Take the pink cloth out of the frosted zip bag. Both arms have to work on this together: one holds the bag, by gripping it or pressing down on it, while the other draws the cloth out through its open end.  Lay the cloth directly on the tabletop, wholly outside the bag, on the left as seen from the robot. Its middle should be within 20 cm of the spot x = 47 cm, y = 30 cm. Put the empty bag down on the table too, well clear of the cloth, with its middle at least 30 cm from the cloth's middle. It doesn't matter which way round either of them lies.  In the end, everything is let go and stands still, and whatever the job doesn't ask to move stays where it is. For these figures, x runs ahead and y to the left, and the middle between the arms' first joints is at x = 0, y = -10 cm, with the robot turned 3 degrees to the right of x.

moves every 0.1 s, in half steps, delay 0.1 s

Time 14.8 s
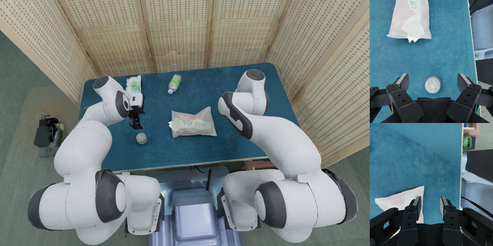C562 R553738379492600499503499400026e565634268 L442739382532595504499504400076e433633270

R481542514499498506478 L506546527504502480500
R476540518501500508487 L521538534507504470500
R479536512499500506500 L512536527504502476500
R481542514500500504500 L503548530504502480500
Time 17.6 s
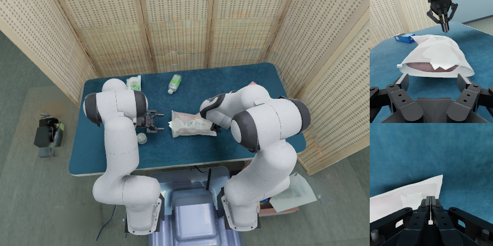C562 R534784391474597498505499400001e556635320 L462785404596526508502523403076e434662355

hold
hold
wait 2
R500506500
R502516498
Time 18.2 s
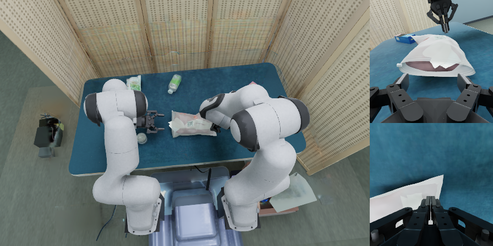C562 R534785391474597498505500400001e556635321 L463786404596525509503524403076e434663356

R502520500
R502520500
R502516502
R502512500
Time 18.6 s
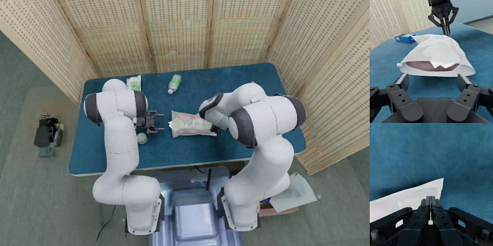C562 R534788391474597498505500400001e555636324 L463786404596525509503524403076e434663356

R502512500
R500504502
R500508502
R500512502
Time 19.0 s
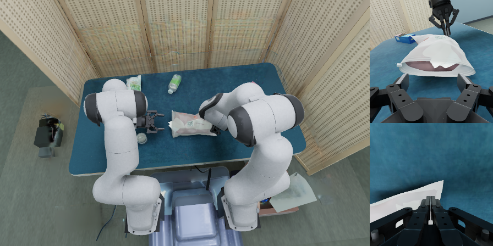C562 R534790390474597498505500400001e554637326 L463786404596525509503524403076e434663356

R500516502
R502514500e500500498
R500500500
hold
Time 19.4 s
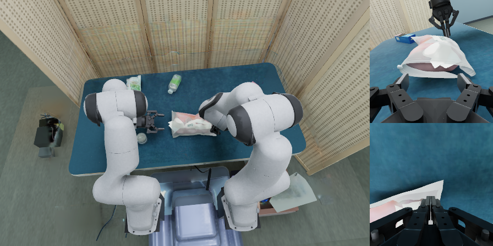C562 R534791391474596499505500400001e554638327 L463786404596525509503524403076e434663356

R500498498
hold
hold
R500502498
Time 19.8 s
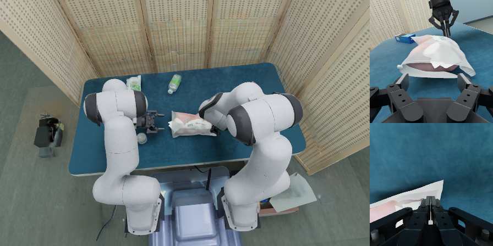C562 R534791391474597499505500400001e554638327 L463786404596525509503524403076e434663356

R500506498
R500512498
R500512500
R500512500
R500512500
R500510500
